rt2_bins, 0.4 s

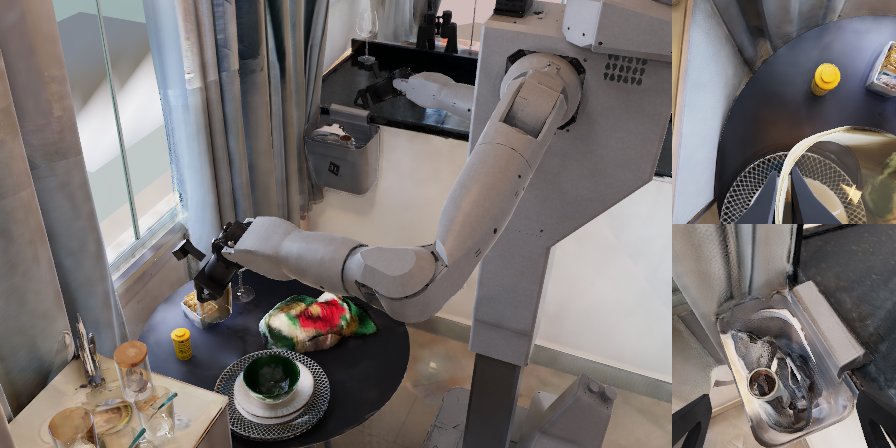R 671 -628 278, 75 -33 -57, -40 -91 -1, 88. L 595 501 290, 50 5 -86, 8 -100 -1, 8. Base. Camera -197 1527 1349, 34 -75 -56, -91 -41 0

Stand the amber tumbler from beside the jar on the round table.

0 128 128 128 128 128 128 0 161 85 65 129 125 109 255 128 128 128
